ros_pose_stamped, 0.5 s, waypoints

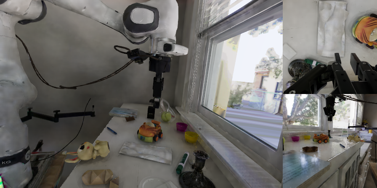R 505 -130 180, 0 -1 -100, 42 91 -1, 25. Camera 312 -586 285, 28 95 -15, 96 -27 8
pose: {position: {x: 0.5055, y: -0.1296, z: 0.1795}, orientation: {x: 0.212, y: 0.977, z: -0.005, w: 0.002}}
gripper: {position: 0.0247}

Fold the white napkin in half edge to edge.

pose: {position: {x: 0.5045, y: -0.1334, z: 0.1786}, orientation: {x: 0.205, y: 0.979, z: -0.005, w: 0.001}}
gripper: {position: 0.0242}
